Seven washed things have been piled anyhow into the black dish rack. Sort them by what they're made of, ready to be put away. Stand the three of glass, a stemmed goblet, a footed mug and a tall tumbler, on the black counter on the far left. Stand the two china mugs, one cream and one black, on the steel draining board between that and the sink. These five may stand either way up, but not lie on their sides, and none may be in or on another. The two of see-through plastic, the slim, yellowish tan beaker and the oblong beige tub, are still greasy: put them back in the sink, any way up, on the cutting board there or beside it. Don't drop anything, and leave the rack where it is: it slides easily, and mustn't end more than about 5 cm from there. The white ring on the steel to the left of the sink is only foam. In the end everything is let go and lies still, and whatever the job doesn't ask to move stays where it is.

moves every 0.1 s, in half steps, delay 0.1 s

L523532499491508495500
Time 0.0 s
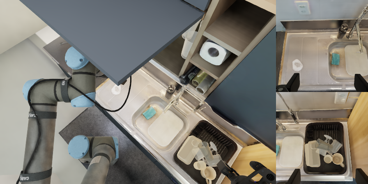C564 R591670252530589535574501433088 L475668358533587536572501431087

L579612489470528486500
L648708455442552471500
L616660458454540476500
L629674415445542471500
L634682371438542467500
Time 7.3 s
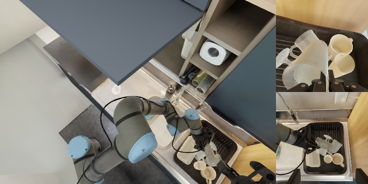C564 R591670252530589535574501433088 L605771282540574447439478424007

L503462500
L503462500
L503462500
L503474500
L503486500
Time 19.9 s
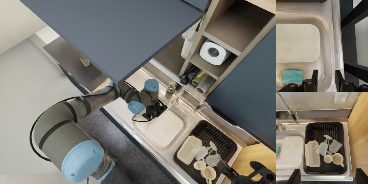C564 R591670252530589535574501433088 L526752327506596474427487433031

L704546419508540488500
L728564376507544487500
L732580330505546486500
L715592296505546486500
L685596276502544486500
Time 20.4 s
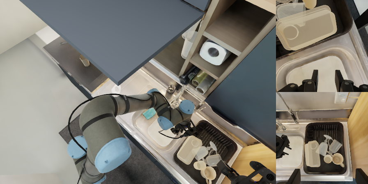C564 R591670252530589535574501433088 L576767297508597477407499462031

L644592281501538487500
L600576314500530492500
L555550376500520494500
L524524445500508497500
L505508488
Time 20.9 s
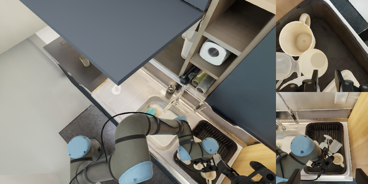C564 R591670252530589535574501433088 L597781262509597476402505483031

L501502499
hold
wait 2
L500514497501502501500
L500524494
L504532493
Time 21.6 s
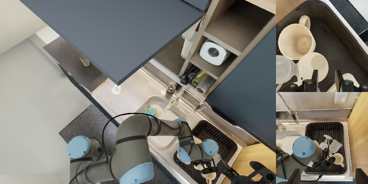C564 R591670252530589535574501433088 L597783261509597476402505483031

L505530491
L505530491
L504530493
L504520496
L503516497
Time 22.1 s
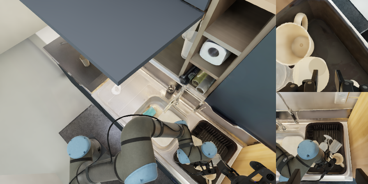C564 R591670252530589535574501433088 L598791259509597476402505483031

L504514496
L503516497
L503512497
L501506499
L501506499
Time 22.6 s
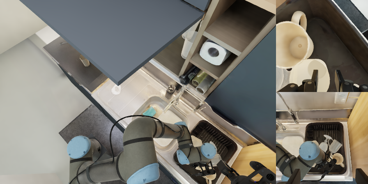C564 R591670252530589535574501433088 L598794258509597476402505483031

L503502500500500500469
L503502500500500500469
L503498500500500500470
L500500500500500500486
L500500500500500500493
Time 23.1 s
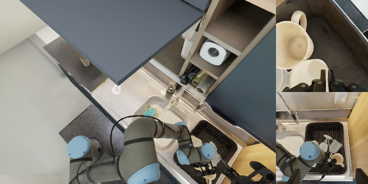C564 R591670252530589535574501433088 L598794258509597476402505483007

L500500500500500500493
L500500500500500500493
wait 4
L500496500
L499492499
L496480499
L494470497
L491466497
L490466496
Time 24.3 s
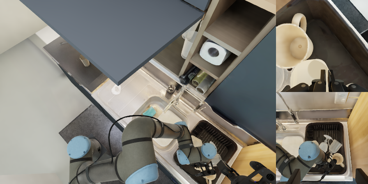C564 R591670252530589535574501433088 L597791258509597476402505483007

L491470497
L493468496
L491468497
L491466497
L491466497
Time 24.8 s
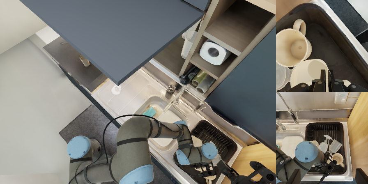C564 R591670252530589535574501433088 L595783257509597476402505483007

L493470499
L496480499
L499492499
hold
hold
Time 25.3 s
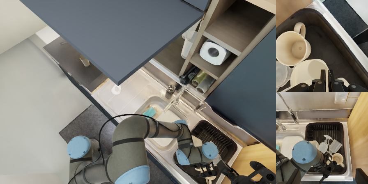C564 R591670252530589535574501433088 L594780257509597476402505483007

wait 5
L493488507
L473458524504498496493
L442418547508494491493
L413388564511490485493
L392380569511490485493
L379388565514490485493
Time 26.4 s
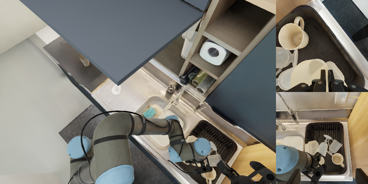C564 R591670252530589535574501433088 L582764265516597481403512480007

L382408557512490487493
L398432542511490488493
L433460525507492493493
L469484512
L495498506
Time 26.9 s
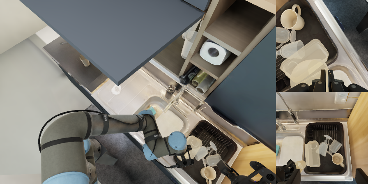C564 R591670252530589535574501433088 L560747275525596491406522475007

hold
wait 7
L498520517499498501493
L492572564496492504493
L475644621493484510493
L445700662489478515493
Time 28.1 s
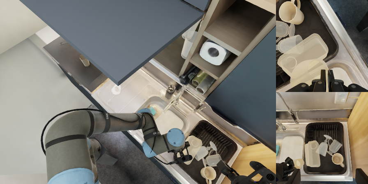C564 R591670252530589535574501433088 L559755282524597491406520471007

L408726672486472515493
L378720654483470512493
L366694621485472510493
L380648579485478508493
L418592541490486505493
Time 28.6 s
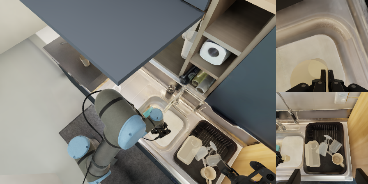C564 R591670252530589535574501433088 L536802317517597484414507450007

L462540514496494502493
L490510502
hold
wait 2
L499512499
L499524499
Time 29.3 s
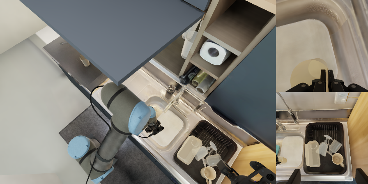C564 R591670252530589535574501433088 L529810320517597482416505446007

L499530499503500500493
L500526500
L501522499
L501516499
L501512499501500501493
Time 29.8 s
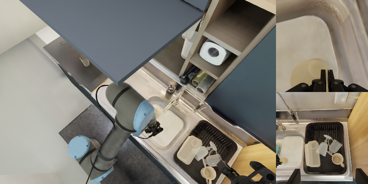C564 R591670252530589535574501433088 L529817320517597484416505447007

L500506500
L500506500
L500502500500500500525
L500502500500500500525
L500500500500500500525
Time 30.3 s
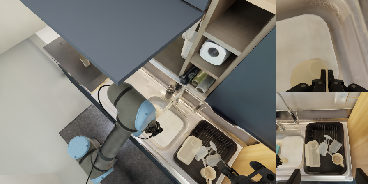C564 R591670252530589535574501433088 L529818320516597484416505447018

L500500500500500500514
hold
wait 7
L500488500
L500476500
L500466500
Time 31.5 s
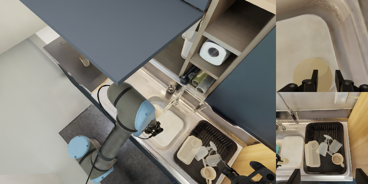C564 R591670252530589535574501433088 L529816320516597484416505447032

L500466500
L500466500
L500466500
L500470500
L500482500
